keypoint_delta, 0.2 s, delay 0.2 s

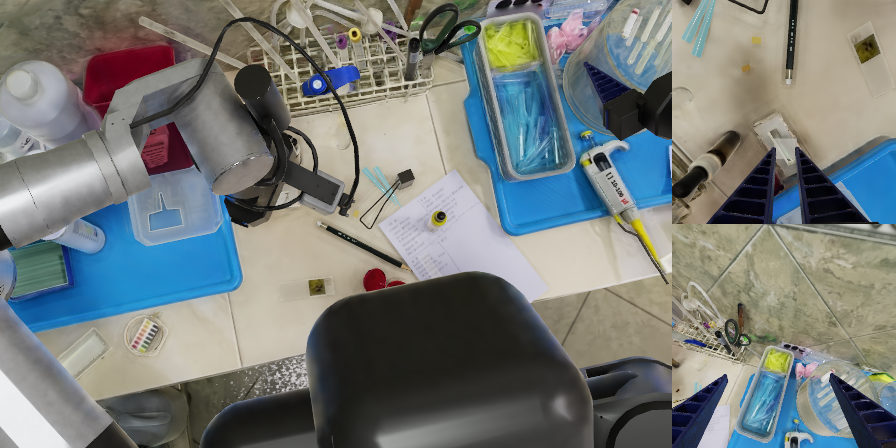R 296 633 291, -37 56 74, 88 -4 47, 103. L -82 903 196, 17 98 -6, -38 0 -93, 21. Camera 950, 0 98 17, 100 0 0

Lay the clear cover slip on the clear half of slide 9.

L505496462508499508495499502
